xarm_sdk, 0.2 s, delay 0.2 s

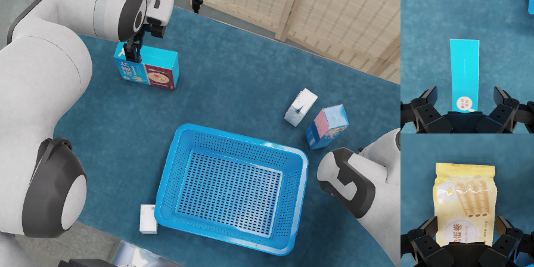R 534 -294 40, -1 0 -100, -92 39 1, 85. L 625 331 192, -1 0 -100, -99 -14 1, 85. Camera 194 2 1090, 28 11 -95, 37 -93 0
right.set_servo_cartesian([533.7, -294.4, 39.7, 179.5, -0.1, -113.2])
right.set_gripper_position(850)
left.set_servo_cartesian([625.1, 331.4, 192.1, 179.6, 0.1, -82.1])
left.set_gripper_position(849)

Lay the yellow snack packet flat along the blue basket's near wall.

right.set_servo_cartesian([537.0, -294.6, 22.2, 179.5, -0.2, -113.1])
right.set_gripper_position(849)
left.set_servo_cartesian([625.1, 331.4, 192.1, 179.6, 0.1, -82.0])
